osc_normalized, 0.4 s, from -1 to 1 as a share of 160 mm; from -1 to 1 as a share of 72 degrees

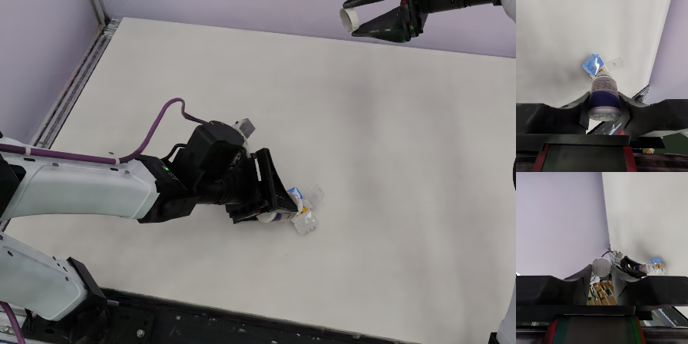R 448 -44 301, 20 88 -43, -17 -40 -90, 39. L 231 37 65, 46 -61 -64, 3 -71 70, 50. Camera -112 8 699, 54 10 -84, 17 -99 -1

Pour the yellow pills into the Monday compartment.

[0.000, 0.000, 0.000, 0.000, 0.000, 0.000, 1.00, 0.011, -0.016, 0.020, 0.045, 0.036, 0.003, 0.84]
